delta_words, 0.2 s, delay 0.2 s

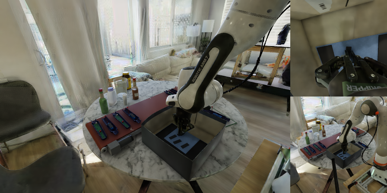R 175 492 525, -1 100 0, 47 0 -88, 13. Camera 510, -1 46 89, 100 3 0

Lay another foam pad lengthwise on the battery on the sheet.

R right 14 up 75 away 7 cw 4 close 13
